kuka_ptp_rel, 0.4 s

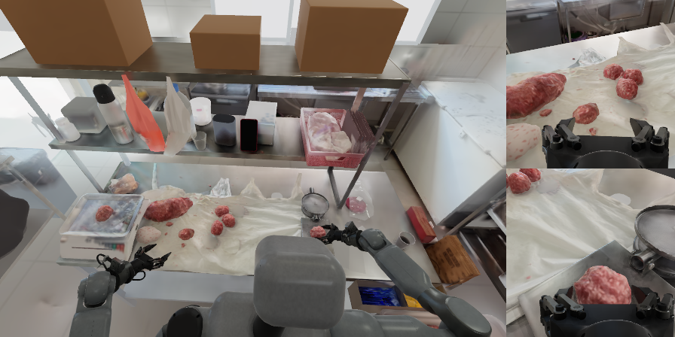R joints 21 3 -71 103 62 -20 -33, 496 -290 49, 46 55 -70, 77 -64 0, 88. L joints 133 -48 -113 -123 -53 34 49, 302 439 192, 76 -33 -56, -40 -92 -1, 83. Camera -116 35 1145, 70 2 -72, 5 -100 1

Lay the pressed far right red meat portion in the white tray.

R: PTP_REL {A1 -0.08, A2 -0.03, A3 -0.08, A4 -0.19, A5 -0.06, A6 0.46, A7 -0.21}
R: GRIP(49.9)
L: GRIP(83.8)
